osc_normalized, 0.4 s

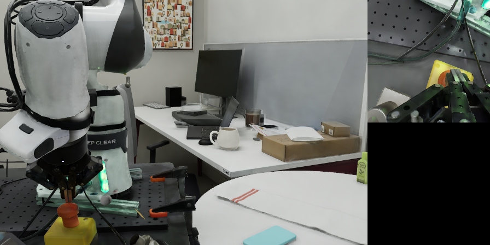R -34 -222 231, -10 48 -87, 98 19 -1, 0. Camera 118 -830 486, 9 98 -20, 100 -10 0

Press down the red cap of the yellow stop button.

[-0.002, -0.002, -0.057, 0.000, 0.000, 0.000, 1.00]
